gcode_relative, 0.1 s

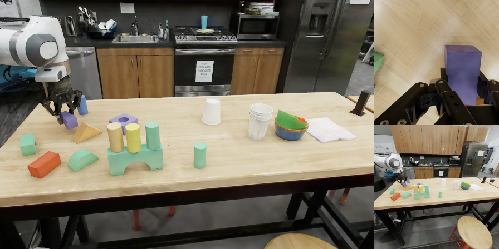R 682 18 53, 0 1 -100, 83 -56 -1, 37. Camera -56 -476 487, 87 7 -50, 9 -100 3

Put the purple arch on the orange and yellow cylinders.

G91 G1 X-3.9 Y-9.3 Z16.2 A-0.1 B0.0 C2.9 S0.0
